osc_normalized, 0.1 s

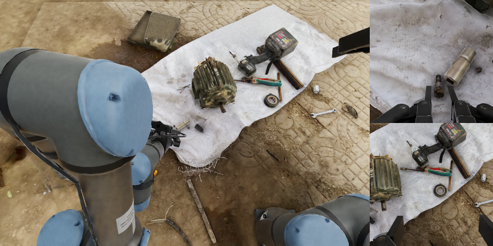R 378 -360 440, 50 2 -86, 1 -100 -2, 88. L 359 74 27, 67 -22 -71, -31 -95 0, 20. Camera 66 -2 746, 42 2 -91, 2 -100 -1

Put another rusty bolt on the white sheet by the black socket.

[0.000, 0.000, 0.000, 0.000, 0.000, 0.000, -1.00, 0.007, -0.013, 0.082, 0.006, -0.010, 0.007, 0.53]
